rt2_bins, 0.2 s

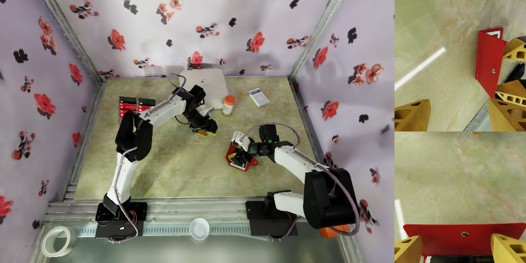R 242 -166 69, 27 69 -67, 93 -38 -1, 59. L 313 -64 96, -29 -60 -75, -30 -69 66, 49. Camera -113 -2 851, 50 -1 -86, -1 -100 0

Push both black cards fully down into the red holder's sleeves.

0 132 138 120 122 131 128 89 128 128 128 128 128 128 119
